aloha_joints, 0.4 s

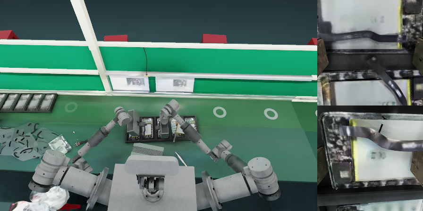R joints 145 -110 -105 -72 19 108 -49, 415 -30 29, 9 2 -100, 99 10 10, 78. L joints 57 105 -67 -97 -29 96 32, 419 121 41, 9 -34 -94, -100 -7 -7, 78. Camera -165 -30 1217, 56 3 -83, 4 -100 -1
[0.992, 1.835, -1.172, -1.690, -0.511, 1.683, 0.566, 1.00, 2.535, -1.912, -1.828, -1.261, 0.328, 1.893, -0.849, 1.00]

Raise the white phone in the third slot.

[0.992, 1.835, -1.172, -1.690, -0.511, 1.682, 0.566, 1.00, 2.551, -1.912, -1.821, -1.286, 0.324, 1.921, -0.840, 1.00]
